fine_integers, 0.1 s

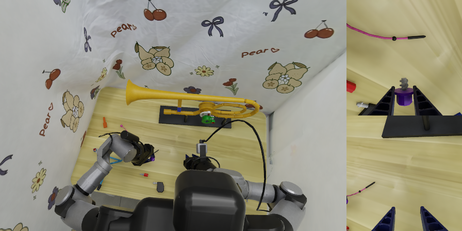R 334 -15 155, 62 36 -69, 21 -93 -29, 32. L 326 171 76, 14 -35 -93, 69 -64 34, 24. Camera 20 56 1292, 41 2 -91, 7 -100 1
33387,-1524,15470,-26020,-1290,-9851,3174,32614,17057,7650,25415,10675,-54,2406

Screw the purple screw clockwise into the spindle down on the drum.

33364,-1503,15457,-26022,-1300,-9852,3104,33215,14941,8315,24473,11037,72,0
